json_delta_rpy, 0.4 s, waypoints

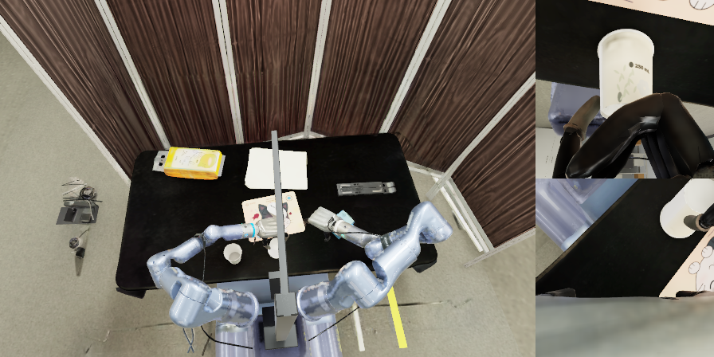R 290 -182 147, -25 24 -94, 69 72 0, 90, tips -22 74 136, -33 149 141, -31 78 86, -48 80 77, -59 83 58. L 271 -16 79, -54 -20 -82, 34 -94 1, 54, tips 9 91 122, 28 139 142, 27 83 82, 38 88 64, 54 84 56. Camera -151 17 1374, 50 -1 -87, -7 -100 -2

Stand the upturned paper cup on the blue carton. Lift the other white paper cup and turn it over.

{"right": {"position": {"x": -0.5, "y": 2.4, "z": 0.2}, "rotation": {"roll": 0.2, "pitch": 0.1, "yaw": 0.0}, "grip": 0.89, "thumb": {"thumb_x": 0.0, "thumb_y": -0.3, "thumb_z": 0.2}, "index": {"index_x": 0.0, "index_y": 0.3, "index_z": -0.1}}, "left": {"position": {"x": 0.1, "y": 0.6, "z": 21.0}, "rotation": {"roll": 0.0, "pitch": -0.1, "yaw": 0.2}, "grip": 0.97, "thumb": {"thumb_x": 3.1, "thumb_y": -13.7, "thumb_z": 10.8}, "index": {"index_x": -2.4, "index_y": 18.4, "index_z": -1.7}}}
